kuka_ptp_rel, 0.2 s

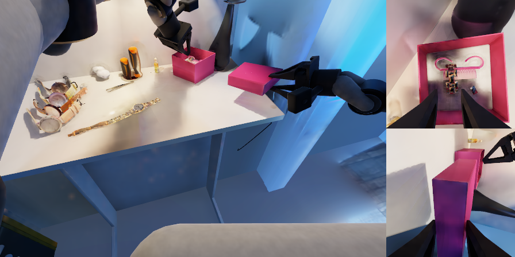R joints -33 92 -37 -132 -18 -18 -2, 495 -150 80, 62 70 -36, 24 27 93, 32. L joints -93 14 -79 -40 74 45 -36, 670 87 85, 40 -37 -84, -66 -75 1, 25. Torso joints 707. Base. Camera 64 62 348, 70 0 -72, 0 -100 0

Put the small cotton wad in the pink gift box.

R: GRIP(29.8)
L: PTP_REL {A1 -3.50, A2 6.68, A3 -2.71, A4 -7.90, A5 6.49, A6 2.32, A7 6.17}
L: GRIP(31.9)
